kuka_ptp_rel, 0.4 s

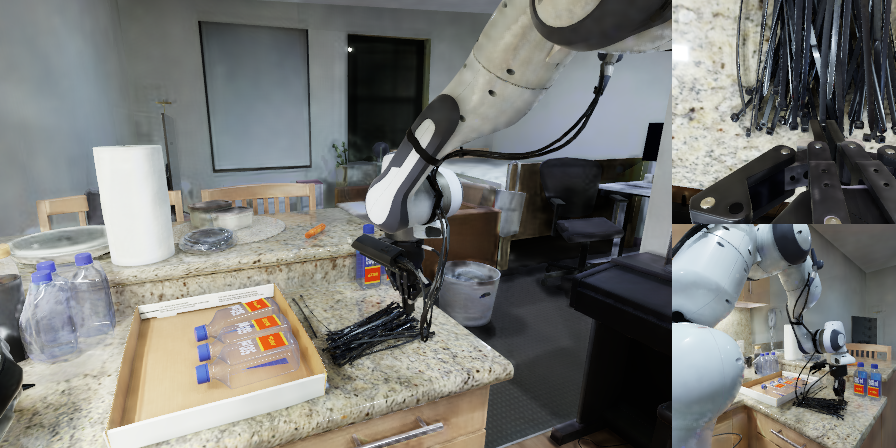R joints 3 29 -6 -111 -3 140 87, 621 -49 48, 0 -9 -100, 100 7 0, 6. Camera 10 431 438, 87 -43 -25, -44 -90 -1

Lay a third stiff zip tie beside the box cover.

PTP_REL {A1 -2.06, A2 -1.53, A3 -0.09, A4 2.61, A5 0.13, A6 -3.80, A7 -5.18}
GRIP(0.1)
